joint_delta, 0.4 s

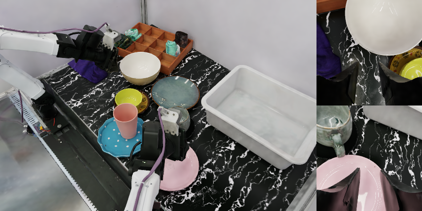R joints 41 47 16 1 29 -5, 251 -204 108, 90 12 -42, 27 -91 31, 34. L joints -14 65 37 -12 -14 -12, 314 259 126, 78 4 -62, 6 -100 1, 33. Camera -109 -472 823, 45 48 -76, 73 -68 0

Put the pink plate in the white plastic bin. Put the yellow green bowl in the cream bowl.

R716522594245639599499 L472566625304573439499
